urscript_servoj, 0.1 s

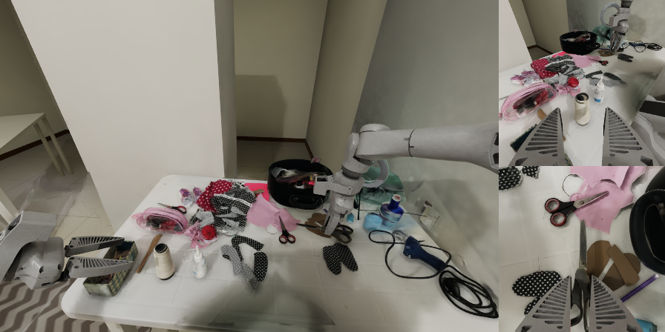R joints 21 -48 -110 -83 31 -44 57, 422 -266 48, 2 8 -100, 96 -26 0, 33. L joints 134 49 -57 -119 -39 16 -60, 209 349 171, 53 -63 -57, -76 -65 0, 79. Base. Camera -119 28 616, 87 0 -50, 1 -100 1
servoj([0.3657, -0.8308, -1.9207, -1.4485, 0.5344, -0.7666, 0.9988]) # right
rq_move(186) # right
servoj([2.3340, 0.8567, -0.9982, -2.0699, -0.6892, 0.2830, -1.0548]) # left
rq_move(87) # left
set_base([0.000, 0.000, 0.0000])

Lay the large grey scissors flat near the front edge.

servoj([0.3658, -0.8360, -1.9210, -1.4677, 0.5444, -0.7947, 0.9831]) # right
rq_move(255) # right
rq_move(84) # left
set_base([0.000, 0.000, -0.0001])
